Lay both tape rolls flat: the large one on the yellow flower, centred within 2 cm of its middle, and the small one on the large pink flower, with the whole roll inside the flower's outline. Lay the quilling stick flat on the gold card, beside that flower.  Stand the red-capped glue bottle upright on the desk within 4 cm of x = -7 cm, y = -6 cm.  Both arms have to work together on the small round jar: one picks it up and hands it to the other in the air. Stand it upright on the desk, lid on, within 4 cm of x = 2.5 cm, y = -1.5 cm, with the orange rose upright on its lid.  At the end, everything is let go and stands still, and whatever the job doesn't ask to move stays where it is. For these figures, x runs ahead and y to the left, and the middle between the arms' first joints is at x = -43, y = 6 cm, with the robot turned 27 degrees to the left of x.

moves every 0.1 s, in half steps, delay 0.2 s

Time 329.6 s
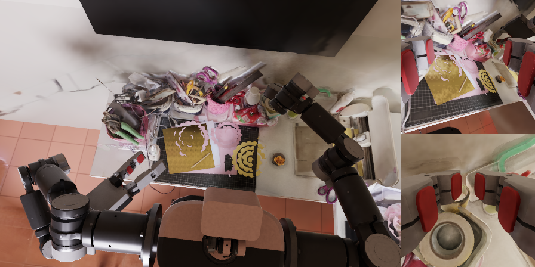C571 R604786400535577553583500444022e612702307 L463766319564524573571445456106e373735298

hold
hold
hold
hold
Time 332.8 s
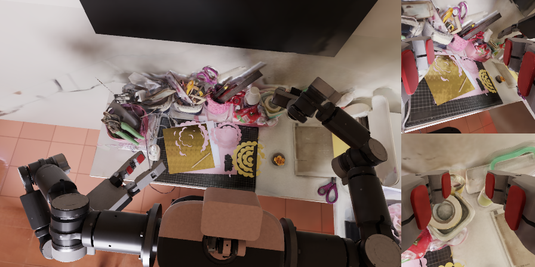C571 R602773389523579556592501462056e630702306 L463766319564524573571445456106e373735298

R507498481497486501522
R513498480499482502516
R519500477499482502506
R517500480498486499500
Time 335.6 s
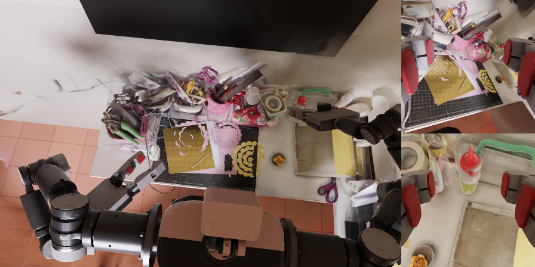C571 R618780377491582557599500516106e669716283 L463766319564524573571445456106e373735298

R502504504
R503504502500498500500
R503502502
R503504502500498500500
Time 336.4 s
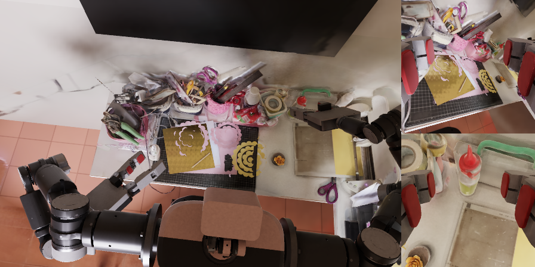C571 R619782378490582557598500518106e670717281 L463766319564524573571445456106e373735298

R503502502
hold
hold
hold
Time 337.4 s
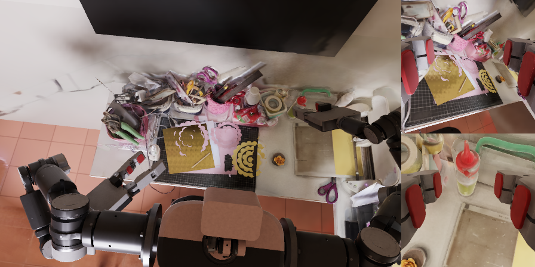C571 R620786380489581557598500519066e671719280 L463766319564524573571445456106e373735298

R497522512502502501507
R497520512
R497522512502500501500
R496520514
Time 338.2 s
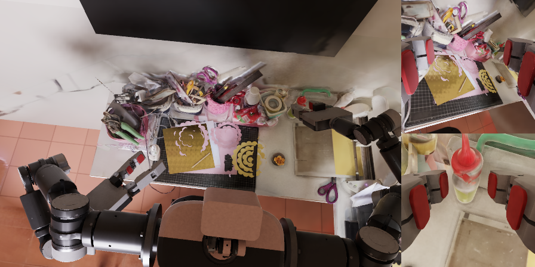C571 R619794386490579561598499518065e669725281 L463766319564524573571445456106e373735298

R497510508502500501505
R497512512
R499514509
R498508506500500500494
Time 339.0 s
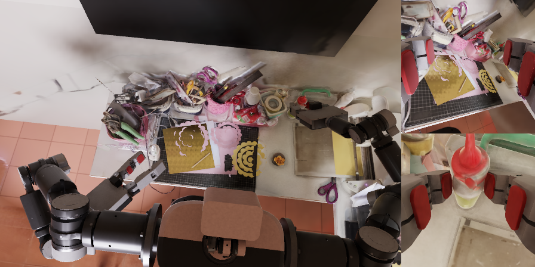C571 R618798389489578561598500518044e667727282 L463766319564524573571445456106e373735298

hold
hold
hold
R500500500
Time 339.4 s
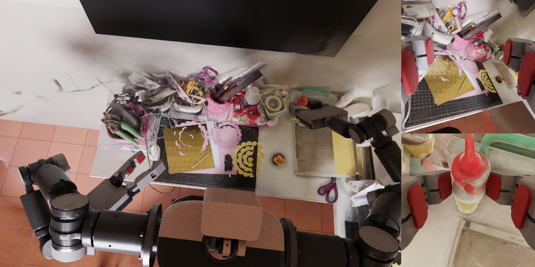C571 R618798390489578561598500518036e667727282 L463766319564524573571445456106e373735298

R500498500499500502506
R500494500
R500490500
R502482494
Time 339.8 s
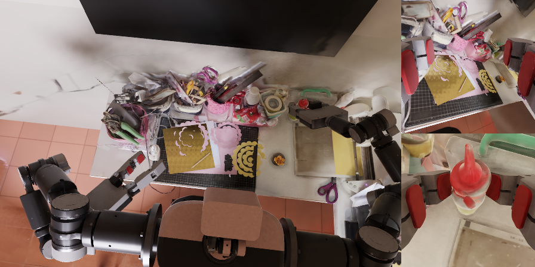C571 R618798390489578561598500518040e667727282 L463766319564524573571445456106e373735298

R505476489
R506476487
R507476488
R504486493
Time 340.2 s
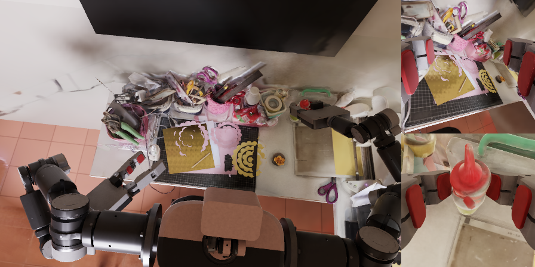C571 R619794387489579560598500518040e668726281 L463766319564524573571445456106e373735298

R501494498
hold
hold
hold
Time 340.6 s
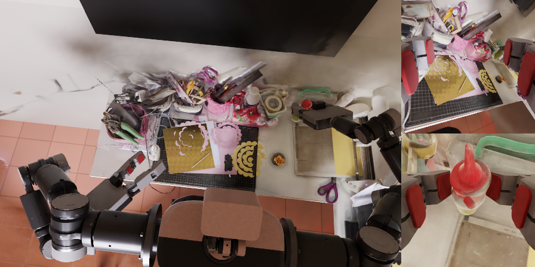C571 R619792386489579561598500518040e669725280 L463766319564524573571445456106e373735298

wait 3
R495500492498498499500e500500500
R486496470496490500500e504504493
R469488440492480502500e512508481
R457480414490472505500e515510472
R450470392490462505500e520512465
R449464375492454502500e520512461
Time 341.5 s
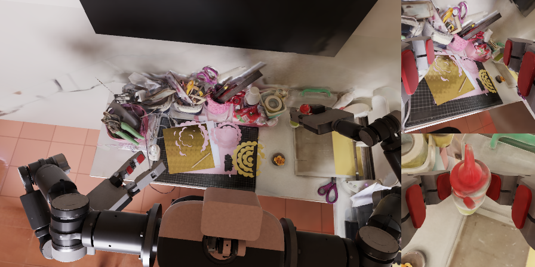C571 R613789375480582554595503531040e671726277 L463766319564524573571445456106e373735298

R449460364497450501500e520510458
R455458362501448498500e520510458
R466464367500448496500e515506465
R475470382503454495500e512504470
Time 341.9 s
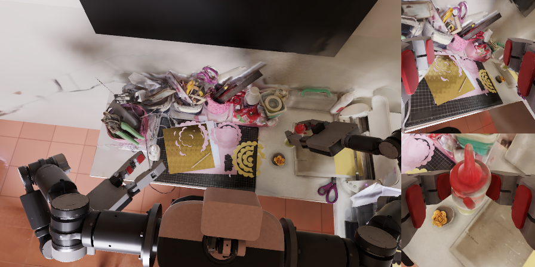C571 R602781346462584540577505564040e675728269 L463766319564524573571445456106e373735298

R484480409505464496500e510504473
R494490446502478497500e506502483
R498498480500494500500e502500494
R500500496
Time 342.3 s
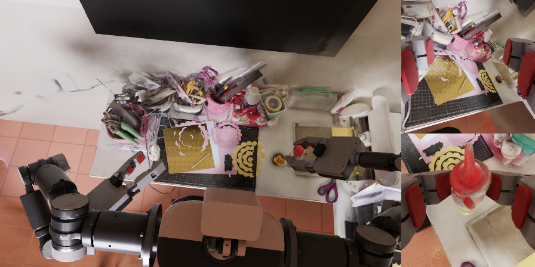C571 R598777326455584530557501582040e677728264 L463766319564524573571445456106e373735298

hold
hold
hold
hold
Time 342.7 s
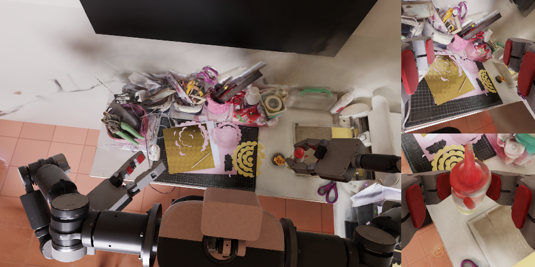C571 R598777326455584530557501582040e677730263 L463766319564524573571445456106e373735298

R496504495500496500500e499504502
R487516483500488500500e492520497
R481530467501478503500e487542487
R474540455501470506500e480560476
R470546446503470507500e476566466
R471546441504472509500e475564458
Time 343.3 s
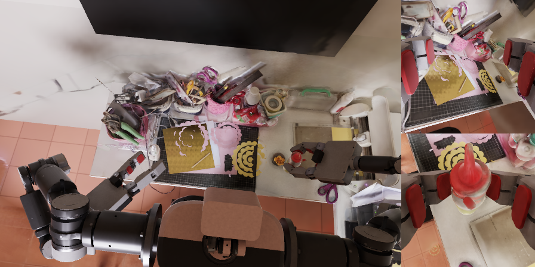C571 R595782320450583524543500590040e675736260 L463766319564524573571445456106e373735298

R477542443502474508500e476558456
R482532453500480507500e479542466
R489518472501490506500e486526477
R496506488e494512487
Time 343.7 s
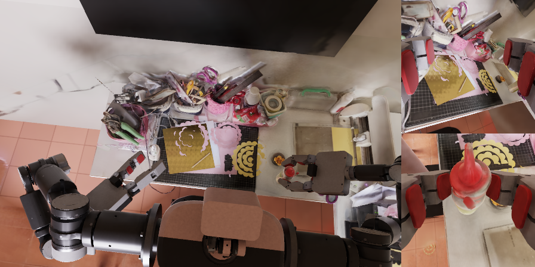C571 R590791308442580515525500597040e670747254 L463766319564524573571445456106e373735298

R499502497
hold
hold
hold
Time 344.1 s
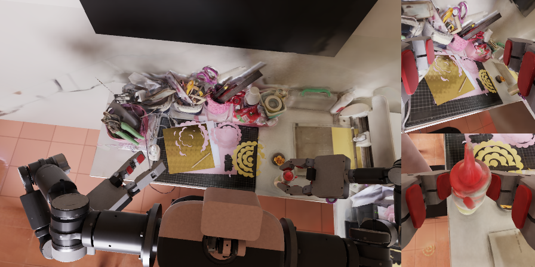C571 R589792307441579514524500597040e669750251 L463766319564524573571445456106e373735298

R500510500
R500520500
R500524500
R500524500
R498518499
R498512499
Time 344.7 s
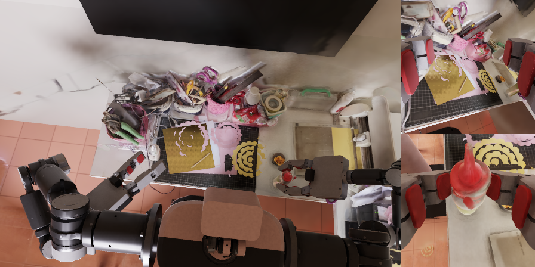C571 R589796307440579514523500597040e668751249 L463766319564524573571445456106e373735298

R500506500500500500518
R500502500500500500518
hold
hold
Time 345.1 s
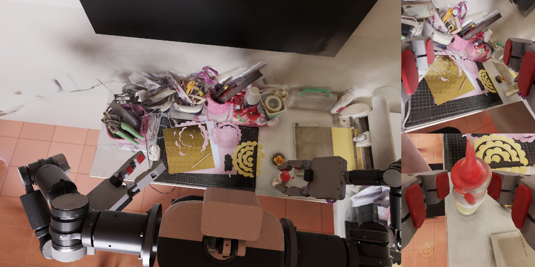C571 R589798307441579514523500597057e667752248 L463766319564524573571445456106e373735298

hold
hold
hold
hold
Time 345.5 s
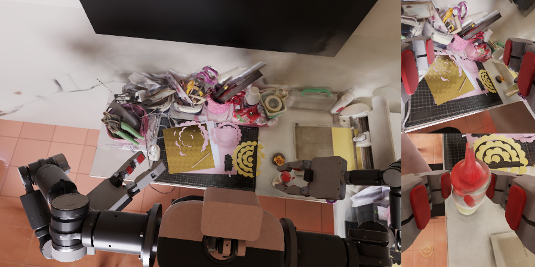C571 R589798307441579514523500597056e667752248 L463766319564524573571445456106e373735298

hold
hold
hold
hold
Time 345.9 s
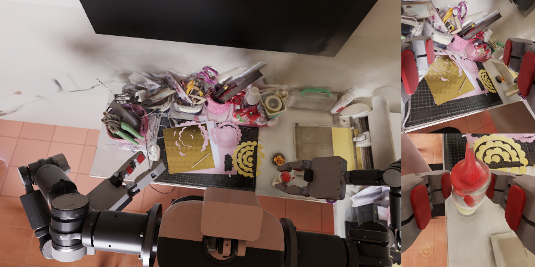C571 R589798307440579514523500597056e667752248 L463766319564524573571445456106e373735298

hold
hold
hold
hold
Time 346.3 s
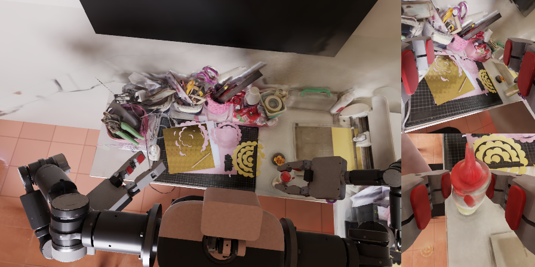C571 R589798307440579514523500597054e667752248 L463766319564524573571445456106e373735298

hold
R500498500500500500516
R500498500500500500516
R506494499500500500505
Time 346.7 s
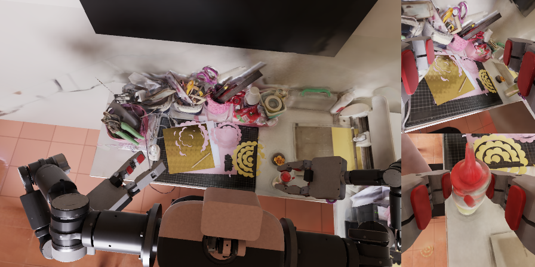C571 R589798307440579514523500597065e667752248 L463766319564524573571445456106e373735298

R512490496
R517486496
R518482497
R518480497
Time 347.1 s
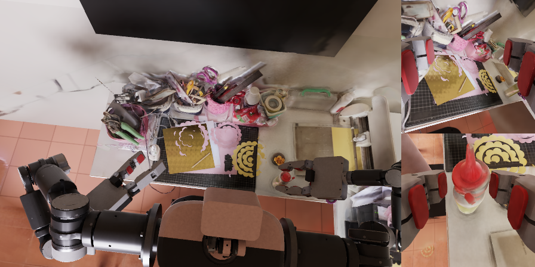C571 R591796306440579514524500597070e668751248 L463766319564524573571445456106e373735298

R518480497
R519480496
R519480496
R518480497500500500540
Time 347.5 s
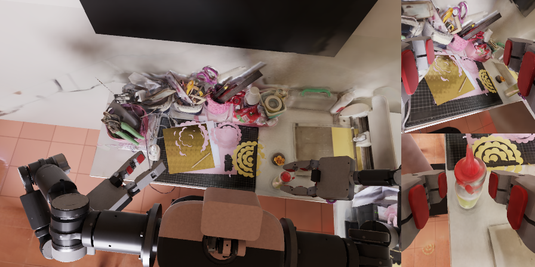C571 R595792305440579514524500597067e670749248 L463766319564524573571445456106e373735298

R518480497500500500537
R519480496501500498514
R519480496
R511488498
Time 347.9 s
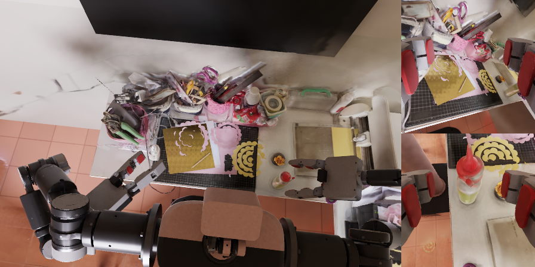C571 R599787305440579514524500597106e672746248 L463766319564524573571445456106e373735298

R503496499
hold
hold
hold
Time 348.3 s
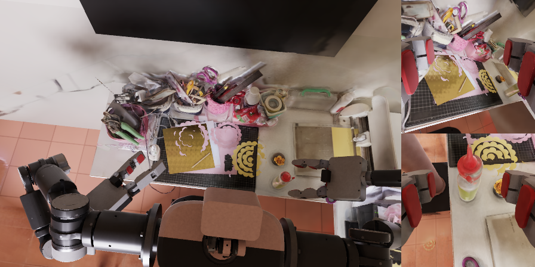C571 R600786304441579515524500597106e673745249 L463766319564524573571445456106e373735298

R499496502e500498504
R495488504494504501500e502494515
R490480508490510501500e503488528
R488472511488512500500e504482538
R488464511487516499500e503474547
R490460512485518498500e504466550
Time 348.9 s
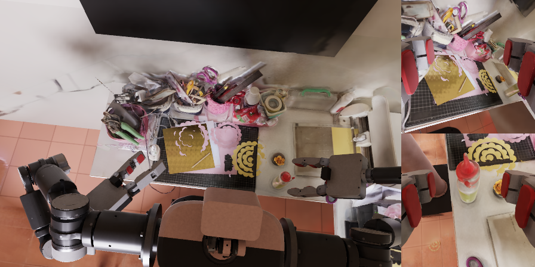C571 R598782306441580513530506595106e673742254 L463766319564524573571445456106e373735298

R493460512486520496500e505460553
R498460511486522491500e503454552
R502462508488522490500e502450549
R506468509489520491500e501454539
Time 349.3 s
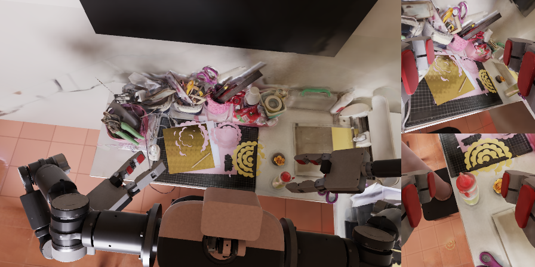C571 R597774308446583512545516588106e674734263 L463766319564524573571445456106e373735298

R507474507493518493500e501460529
R507480504494514494500e502468520
R503488502498508496500e501478513
R502494501e500492504
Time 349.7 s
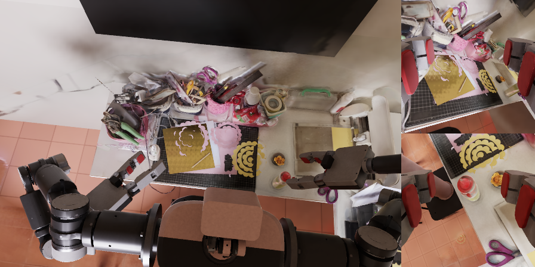C571 R598768309453587514558519580106e674727270 L463766319564524573571445456106e373735298

hold
hold
hold
hold
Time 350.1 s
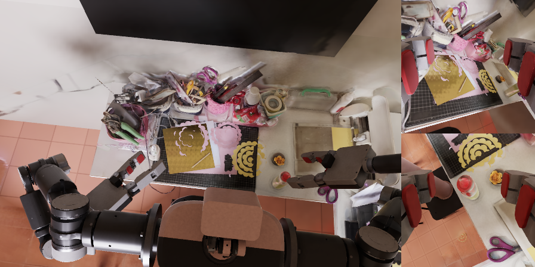C571 R599768309453587514559519579106e674725272 L463766319564524573571445456106e373735298

R498500511499504502500e497498505
R489500540497516505500e493500512
R480502577496530507500e488500523
R475506610492542509500e480500532
R477512634491550511500e473500540
R481520654494558510500e469500542
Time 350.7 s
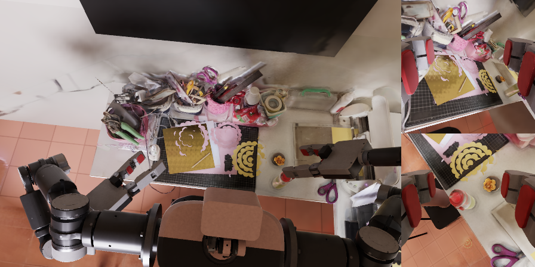C571 R595768324453586521573525564106e671725276 L463766319564524573571445456106e373735298

R486528664496560507500e464496546
R495534665498558506500e460492548
R503534660502556504500e457490546
R508532652506552499500e454486547
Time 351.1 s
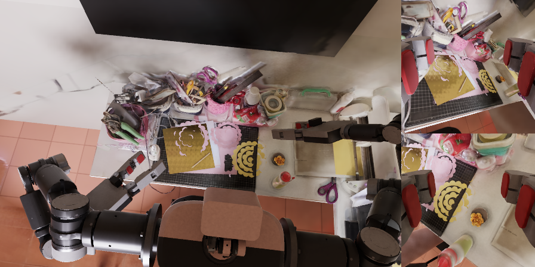C571 R593774359461584538591532525106e664724285 L463766319564524573571445456106e373735298

R511522640509544496500e454484542
R511514618511536498500e460486534
R510506596513528499500e468488525
R508502569511518498500e477490518
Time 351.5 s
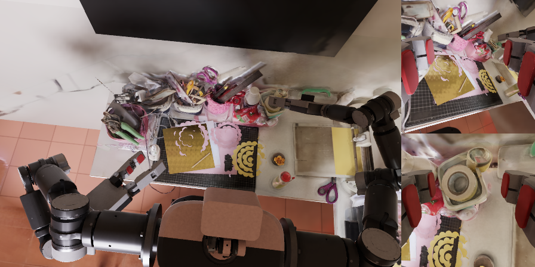C571 R596779389477581554595531493106e656721293 L463766319564524573571445456106e373735298

R504500538507510497500e485494512
R500498514e494496506
hold
hold
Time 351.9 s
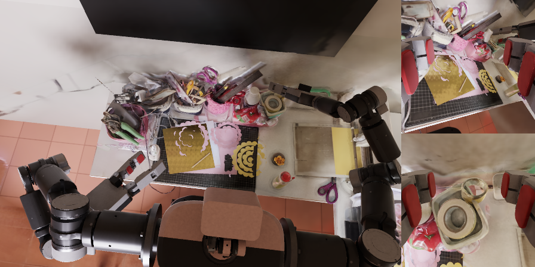C571 R597779399484578560594530486106e652720296 L463766319564524573571445456106e373735298

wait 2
R502508501500500500482
R504516505500500500482
R503512502
R503510502500500500484
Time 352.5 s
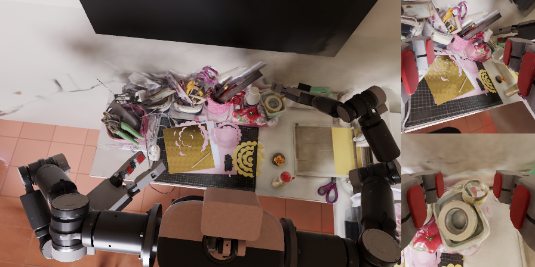C571 R597780400484578560594530486087e652720296 L463766319564524573571445456106e373735298

R504514505500500500484
R505514503500500500512
R503512502
R502512501
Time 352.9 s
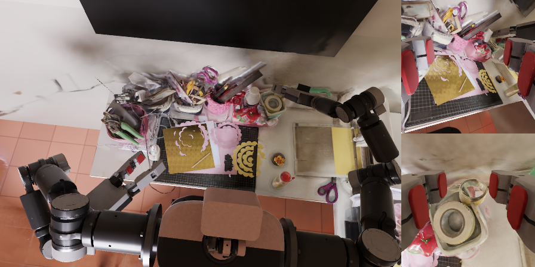C571 R598783400484578560594530486064e652721296 L463766319564524573571445456106e373735298

R500510500
R499510502
R499510502
R497508501
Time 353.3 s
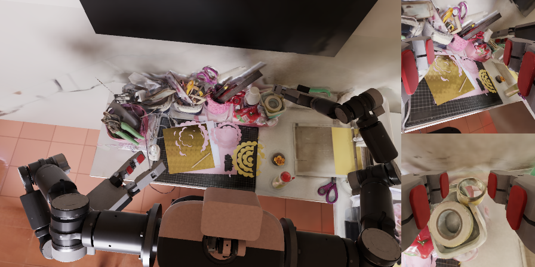C571 R598785401484578561594530486070e652723296 L463766319564524573571445456106e373735298

R497506501
R497506501
R498506499
R498506499
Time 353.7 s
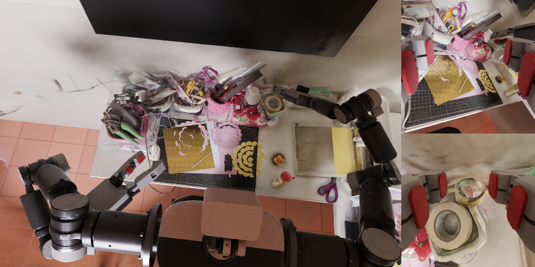C571 R598786401484578561594530486065e652723295 L463766319564524573571445456106e373735298

R497506501
R497506501
hold
R500502500
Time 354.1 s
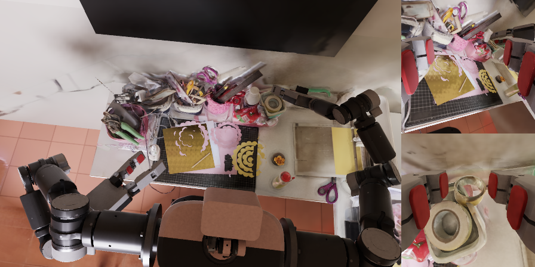C571 R598788401484578561594530487070e651724295 L463766319564524573571445456106e373735298

R500504500
R498506499
R497506501
R499504502
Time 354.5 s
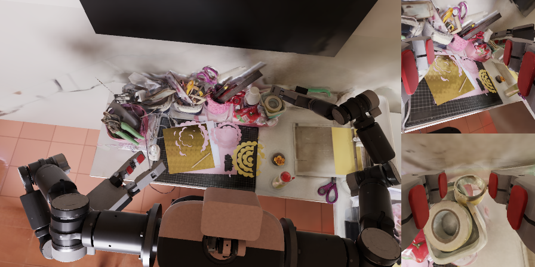C571 R598788401484578560594530486065e651724295 L463766319564524573571445456106e373735298

R500504500
R498506499
R498506499
hold
